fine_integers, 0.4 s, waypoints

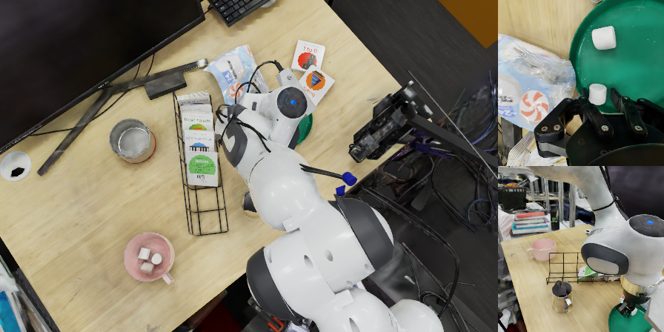R 571 -260 27, 27 -4 -96, -95 15 -28, 46. Camera 327 44 1170, 14 -15 -98, -71 -71 1
57077,-26044,2699,-19103,22410,-3159,4571

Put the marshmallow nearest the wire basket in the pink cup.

57023,-26018,2728,-19095,22412,-3151,2443
